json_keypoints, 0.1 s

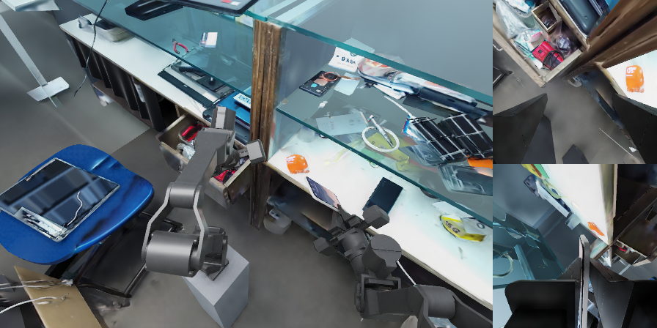R 303 36 494, 66 73 -17, -60 38 -71, 6. L 243 339 493, 49 12 -86, 70 -64 31, 83. Camera -118 4 1126, 47 39 -79, 64 -77 0
{"right": {"points": [223.2, -51.9, 513.9, 310.6, 30.7, 503.0, 295.1, 40.5, 484.6]}, "left": {"points": [183.8, 325.1, 596.6, 278.7, 306.0, 509.0, 206.8, 372.4, 477.1]}}

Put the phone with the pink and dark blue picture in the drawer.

{"right": {"points": [229.3, -30.6, 510.4, 307.0, 60.6, 498.9, 294.1, 67.7, 485.4]}, "left": {"points": [173.3, 283.1, 624.1, 276.6, 253.6, 548.9, 204.0, 313.1, 500.2]}}
